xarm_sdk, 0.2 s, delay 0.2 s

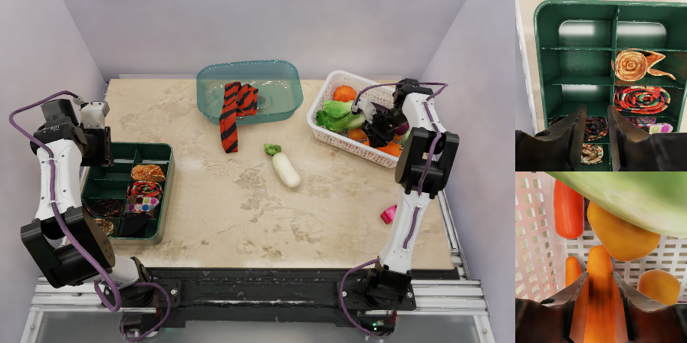R 472 -366 40, 17 37 -91, 90 -44 -1, 25. L 314 412 178, 51 0 -86, 0 -100 0, 24. Camera -154 6 977, 48 0 -88, 1 -100 0
right.set_servo_cartesian([472.4, -365.7, 40.2, -179.2, -24.0, 63.3])
right.set_gripper_position(249)
left.set_servo_cartesian([313.6, 411.9, 177.7, 179.9, -30.7, 0.3])
left.set_gripper_position(235)

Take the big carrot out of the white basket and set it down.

right.set_servo_cartesian([472.4, -371.3, 89.4, -178.9, -24.0, 63.2])
right.set_gripper_position(130)
left.set_servo_cartesian([313.8, 411.9, 177.5, 179.9, -30.7, 0.3])
left.set_gripper_position(242)
